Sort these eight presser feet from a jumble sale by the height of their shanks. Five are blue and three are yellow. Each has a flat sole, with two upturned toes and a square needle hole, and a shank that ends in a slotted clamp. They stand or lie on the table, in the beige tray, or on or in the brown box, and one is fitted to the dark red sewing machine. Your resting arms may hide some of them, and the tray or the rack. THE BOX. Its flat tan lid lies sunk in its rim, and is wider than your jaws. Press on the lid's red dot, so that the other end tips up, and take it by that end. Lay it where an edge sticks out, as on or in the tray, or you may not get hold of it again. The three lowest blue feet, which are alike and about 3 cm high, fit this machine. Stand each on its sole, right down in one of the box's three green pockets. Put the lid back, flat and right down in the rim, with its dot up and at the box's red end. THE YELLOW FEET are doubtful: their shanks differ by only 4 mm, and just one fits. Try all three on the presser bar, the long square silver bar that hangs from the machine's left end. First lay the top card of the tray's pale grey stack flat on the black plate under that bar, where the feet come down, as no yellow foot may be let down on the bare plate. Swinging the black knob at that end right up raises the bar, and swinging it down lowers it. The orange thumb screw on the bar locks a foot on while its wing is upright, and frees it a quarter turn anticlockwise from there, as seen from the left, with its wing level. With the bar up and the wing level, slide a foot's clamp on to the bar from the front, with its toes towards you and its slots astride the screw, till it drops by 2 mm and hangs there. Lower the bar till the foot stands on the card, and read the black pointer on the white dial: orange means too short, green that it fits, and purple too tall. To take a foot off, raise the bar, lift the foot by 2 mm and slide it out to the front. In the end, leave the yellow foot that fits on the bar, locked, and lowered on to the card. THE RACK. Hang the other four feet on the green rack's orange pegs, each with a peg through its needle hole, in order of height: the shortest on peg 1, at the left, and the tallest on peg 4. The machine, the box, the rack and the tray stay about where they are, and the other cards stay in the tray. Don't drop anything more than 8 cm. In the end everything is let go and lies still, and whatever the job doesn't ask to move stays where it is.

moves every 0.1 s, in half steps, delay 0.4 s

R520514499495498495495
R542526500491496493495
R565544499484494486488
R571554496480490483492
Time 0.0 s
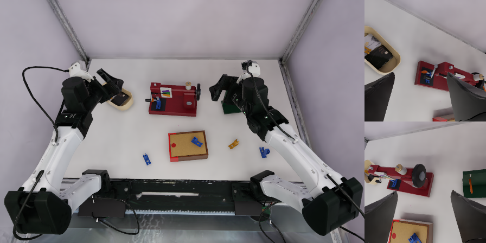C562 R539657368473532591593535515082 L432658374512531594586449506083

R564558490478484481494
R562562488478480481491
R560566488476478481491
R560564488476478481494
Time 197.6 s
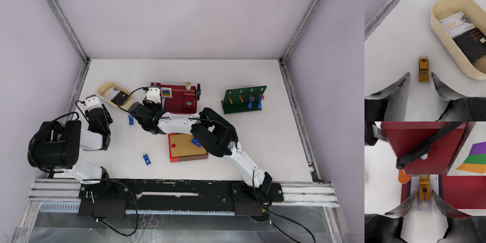C562 R471705383509534593600498491019 L402710372458537583589500545031

R498500502500500502504
R499500506
R499500510
R498500512
R498500514
R498500514
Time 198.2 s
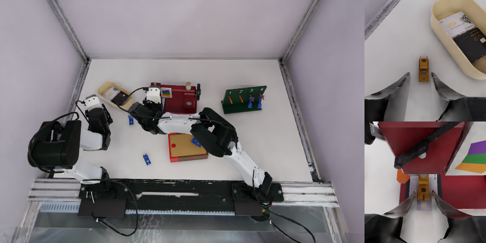C562 R471705383509535593600497491022 L402710372458537583590500545031

R498502514
R496500514
R496500514
R494500515
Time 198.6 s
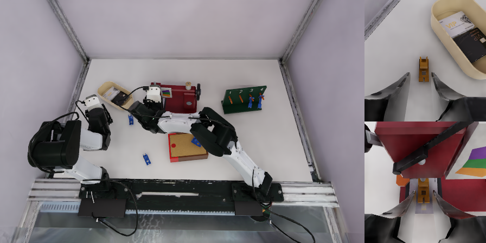C562 R471706384510534593599498490023 L402710372458537583590500545031

R492500513
R490500515499496506500
R490498511499496506500
R489498509501496506500
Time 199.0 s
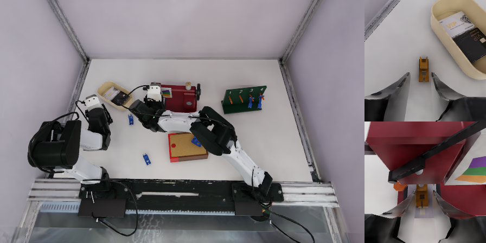C562 R472706386511534593599496489023 L402710372458536583590500545031

R489496509501496506500
R491498509501496506500
R491496509501496506500
R489496509501496508500
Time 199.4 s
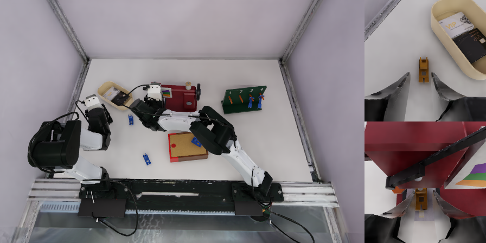C562 R472706387511534593599496489023 L402710372458536583590500545031

R491498507501496508500
R493496507501498508500
R495498505
R497502496
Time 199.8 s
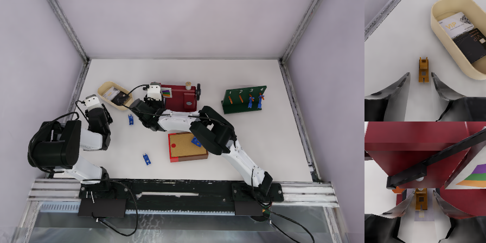C562 R472706387511534593599495490023 L402710372458536583590500545031

R495504491
R495504491
R499502494
R501502494
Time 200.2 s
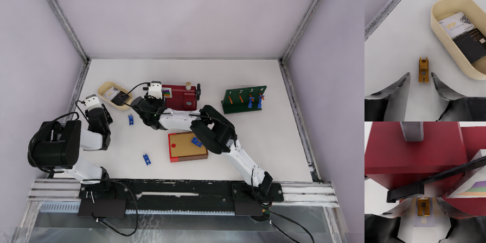C562 R472706389509534594600500490023 L402710372458536583590500545031

R501502496
R501502496
R501502496
R501502496
R501502496498500498477
R501502496498500498477
R503498496498500498486
R504494499501502496487
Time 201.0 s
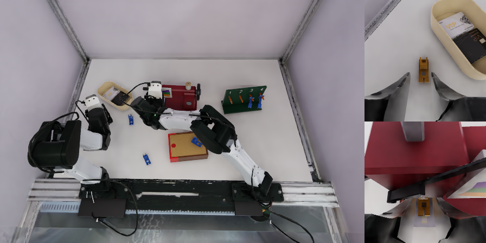C562 R471706389509534594600500490023 L402710372458536583590500545031

R504494499501502496487
R504494499
R504494499
R504494499
R504494499
R504494499
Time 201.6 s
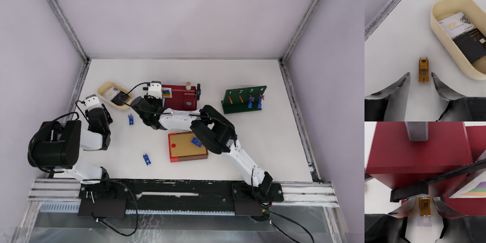C562 R471706389508534594600501491014 L402710372458536583590500545031

R504496499
R504496499
R504496499
R504496499
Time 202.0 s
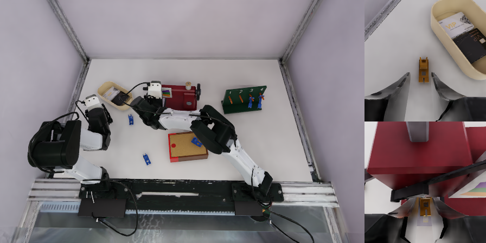C562 R471705389508534593600500491014 L402710372458536583590500545031

R504496499
R504498501
R503496504
R503496506
R503496506
R502496500
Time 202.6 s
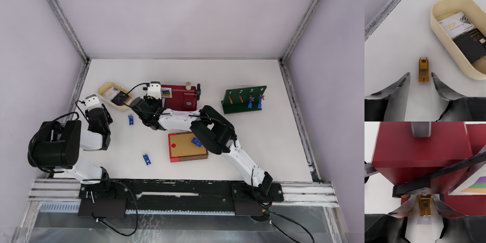C562 R471705388509534594600499491014 L402710372458536583590500545031

R499498494500498502490
R495498489
R499498490
R500498486
R498498482
R499498476
R498498471
R498496471
R494488481501500506490
R492484487501498510490
R491484491503498510490
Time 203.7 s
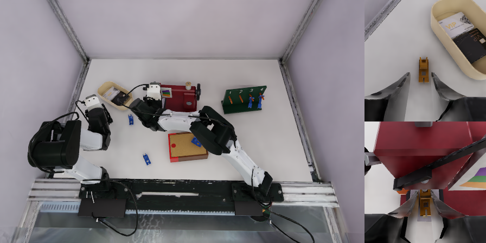C562 R471707386510534593599496491014 L402710372458536583590500545031

R489484492503498510490
R489484492503498510490
R489484492503498510490
R489484494503498510490
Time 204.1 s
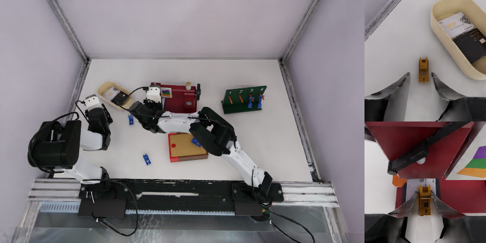C562 R472707384511535593599494490014 L402710372458536583590500545031

R488486496503498510490
R488488500503498508490
R492492503501498506490
R494498503
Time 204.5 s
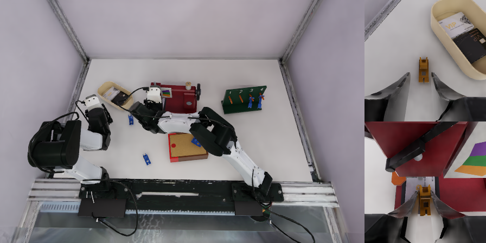C562 R472707383511535593599495490014 L402710372458536583590500545031

R496500501
R496502501
hold
hold
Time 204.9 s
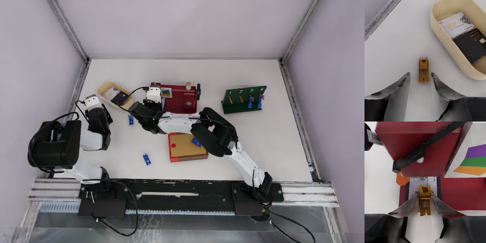C562 R471705383510534594600498490014 L402710372458536583590500545031

hold
hold
hold
hold
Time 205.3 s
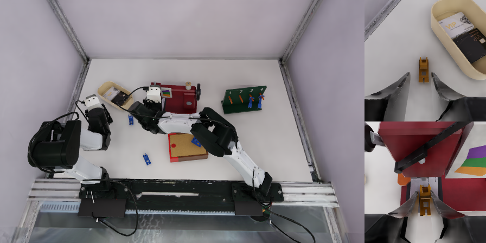C562 R471705383509534594600499491014 L402710372458536583590500545031

R523492491501506504490
R547484482503510510490
R572476471504516515490
R583462471507520521490
R584456473511524524490
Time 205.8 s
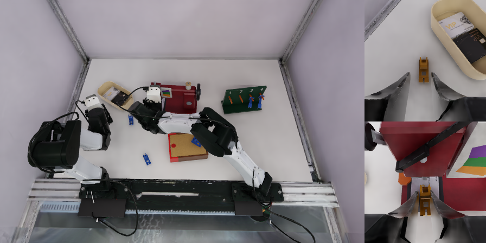C562 R471705383508534594600499491014 L402710372458536583590500545031

R590460476513526524490
R592468474513528522490
R594474474513528522490
R596476477513530520490
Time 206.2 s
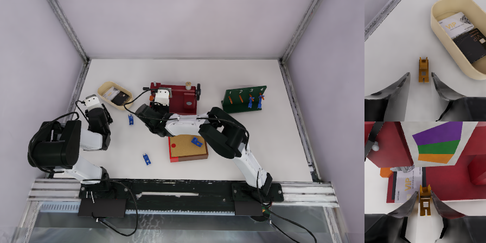C562 R481702377510536593599506487014 L402710372458536583590500545031

R600474477513530522490
R602476479513532520490
R608480480513532520490
R610484479514532518490
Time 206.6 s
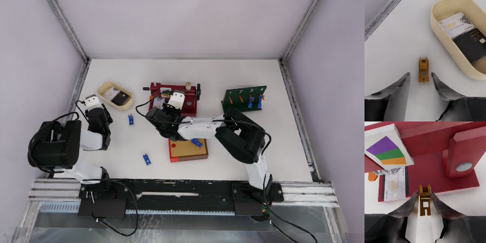C562 R493697371515534593596518478014 L402710372458536583590500545031

R612490477512532514490
R612490477512532514490
R614492479512534514490
R616496477510534513490
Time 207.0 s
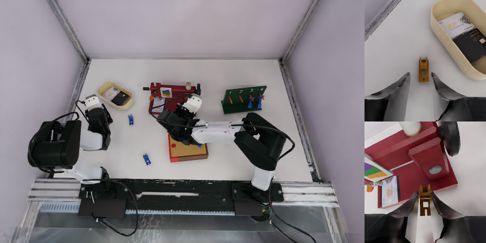C562 R506692367520531593589534469014 L402710372458536583590500545031

R618498480512534514490
R618500478513534512490
R614504479513534510490
R614504481513534512490
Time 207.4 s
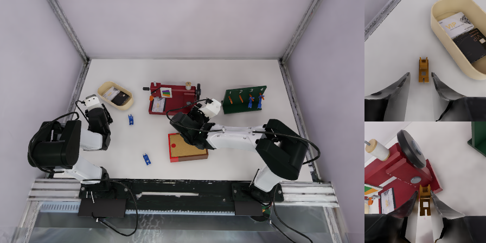C562 R519688363527529592579548462014 L402710372458536583590500545031

R615508483515536512490
R605510484513532510490
R605512486515534510490
R605512488515534512490
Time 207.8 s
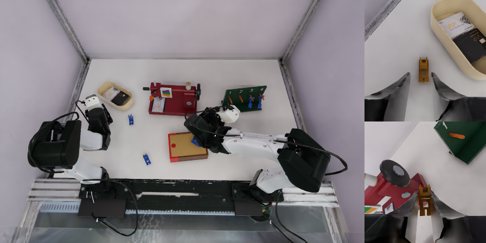C562 R533685360535527590566561456014 L402710372458536583590500545031

R588514492513530508490
R587512496516532512490
R587514500522534517490
R596522505525538522490
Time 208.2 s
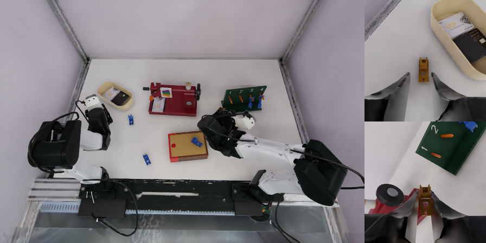C562 R547685358544525586552571452014 L402710372458536583590500545031

R598524507529542524490
R583524515531540524490
R572526522533538525490
R563534527533538525490
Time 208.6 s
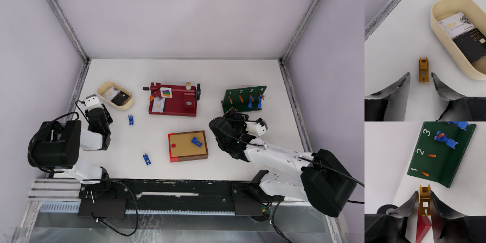C562 R560687358554523581536581453014 L402710372458536583590500545031

R553534527533536523490
R539524523530528518490
R529518522524522513490
R524514519519520509490
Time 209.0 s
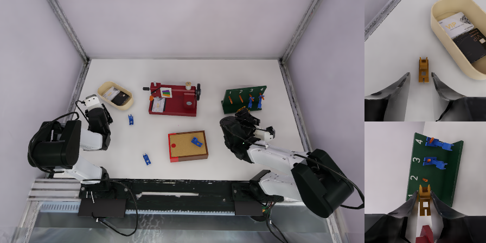C562 R572691361565521573516590460014 L402710372458536583590500545031

R522516517514518504490
R518516515508516501490
R516506518506512499490
R511502520504510499490
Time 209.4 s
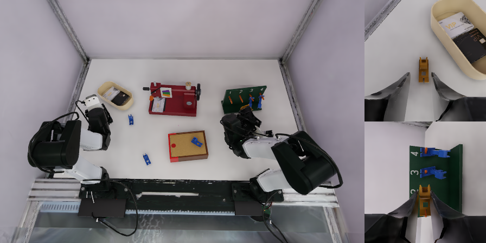C562 R575694365570519569503596471014 L402710372458536583590500545031

R509504521503510496490
R507508523499508496490
R507510519497508494490
R511510512497506494490
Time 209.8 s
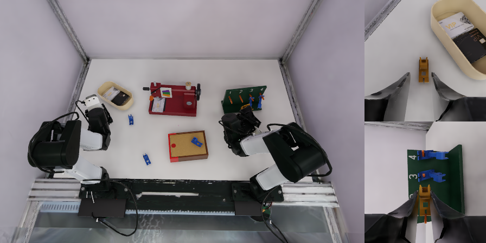C562 R576695367572518567499597475014 L402710372458536583590500545031

R509512507495506493490
R510512503493506493490
R510516501491506491490
R510516501491506491490
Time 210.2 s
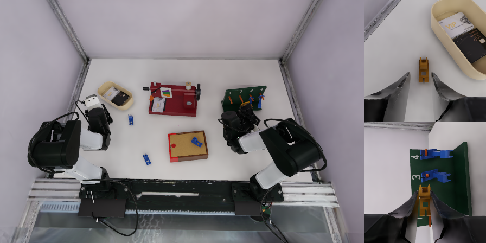C562 R576695369572517567497598478014 L402710372458536583590500545031

R510514501491506493490
R508504501495504495490
R504498501
R503502496
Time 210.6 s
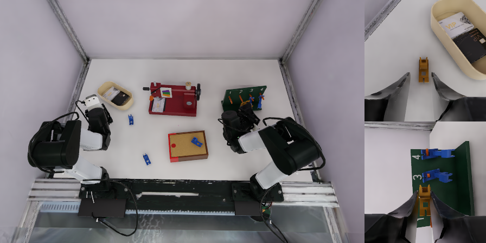C562 R576696370573517567498597477014 L402710372458536583590500545031

R503504494
R501504496
hold
hold
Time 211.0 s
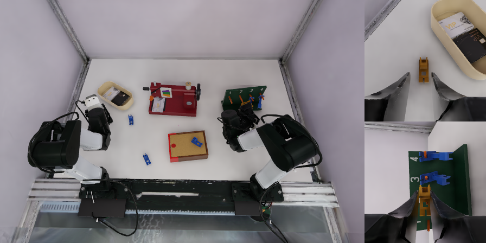C562 R577696370574517565499597476014 L402710372458536583590500545031

hold
hold
hold
R500500502
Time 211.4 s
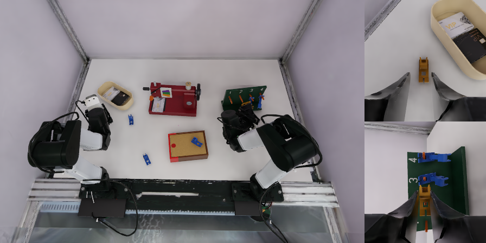C562 R577696370574517565500597475014 L402710372458536583590500545031

R499500506
R497500510
R496502512
R494502515
R494504517498500500490
R494502517
R496502518
R499506510
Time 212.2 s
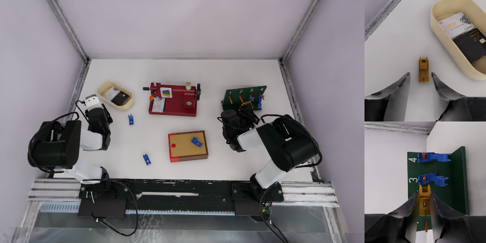C562 R577697370574517565500597474014 L402710372458536583590500545031

R501510506
R499508506
R499508506
R499508506
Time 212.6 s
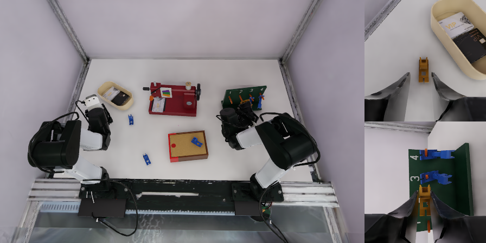C562 R576696372574517565500597475014 L402710372458536583590500545031

R499506506
R499506504
hold
hold
hold
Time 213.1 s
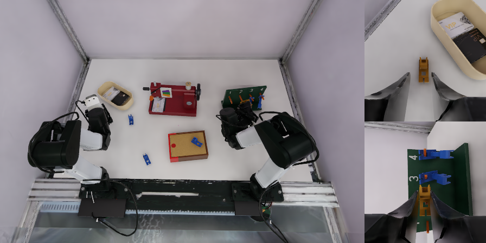C562 R576697373575517564500597474014 L402710372458536583590500545031

hold
R500500502
R499500504
R497500506
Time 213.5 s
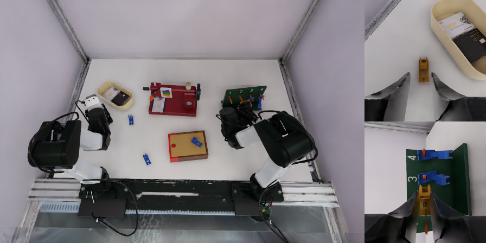C562 R576697373575517564500597474014 L402710372458536583590500545031

R497500506
R495500505
R497500506
R497500508
R497500510
R497500510
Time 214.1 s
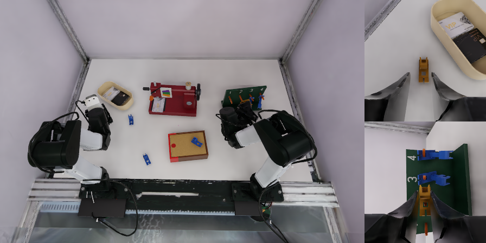C562 R576697373575517564500596474014 L402710372458536583590500545031

R496498512
R497498508
R497498506
R496498503
